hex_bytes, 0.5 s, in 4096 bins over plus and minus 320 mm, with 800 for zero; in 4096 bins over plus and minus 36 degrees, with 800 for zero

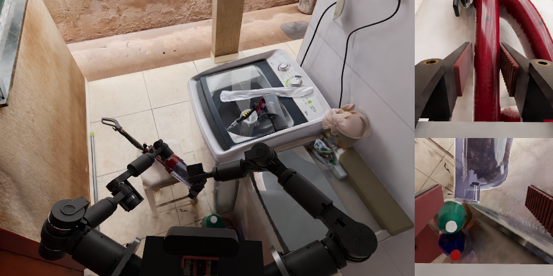R -52 1264 557, -2 91 42, 57 -34 75, 86. L -352 1396 819, -26 91 32, 68 -7 73, 30. Camera 1014, 0 82 57, 100 0 0

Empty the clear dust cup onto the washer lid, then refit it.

7C07D189B80D804823000800800800800800800FFF
